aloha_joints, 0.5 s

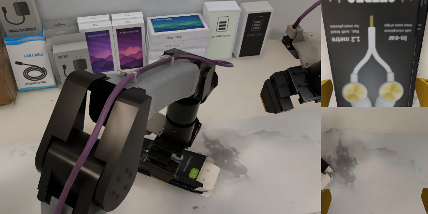R joints -13 67 67 -62 -6 -12, 271 -274 216, 48 -1 -88, 1 -100 2, 93. L joints -45 128 105 -71 -6 -95, 306 -47 53, 1 12 -99, 77 -63 -7, 88. Camera -77 76 620, 68 -18 -71, -25 -97 0
[-0.779, 2.231, 1.828, -1.247, -0.097, -1.658, 0.94, -0.222, 1.174, 1.174, -1.083, -0.097, -0.212, 1.00]

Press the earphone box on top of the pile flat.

[-0.769, 2.198, 1.905, -1.318, -0.084, -1.648, 0.96, -0.222, 1.174, 1.174, -1.083, -0.097, -0.212, 1.00]
